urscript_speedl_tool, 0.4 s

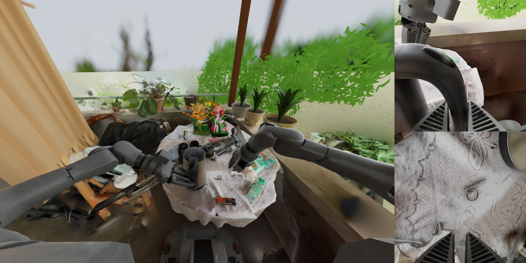R 211 529 474, -14 92 36, -77 -33 54, 15. L -28 472 344, 86 50 -5, -5 0 -100, 25. Base. Camera 625, 0 50 87, 100 0 0

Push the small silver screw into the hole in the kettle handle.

speedl(in_tool([-0.068, 0.025, 0.065, 0.21, 0.24, -1.19]), a=5) # right
rq_move(225) # right
speedl(in_tool([0.000, 0.000, 0.000, 0.00, 0.00, 0.00]), a=5) # left
rq_move(218) # left
set_base([0.000, 0.000, 0.000])
